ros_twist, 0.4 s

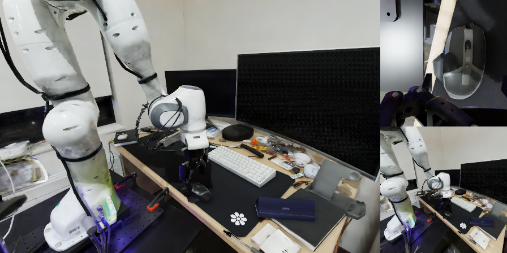R 228 254 70, 0 1 -100, -1 100 1, 89. Camera 565 -211 502, -56 75 -35, 81 59 -5

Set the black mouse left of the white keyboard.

twist: {linear: {x: -0.001, y: -0.001, z: -0.058}, angular: {x: -0.01, y: -0.01, z: 0.01}}
gripper: {position: 0.089}
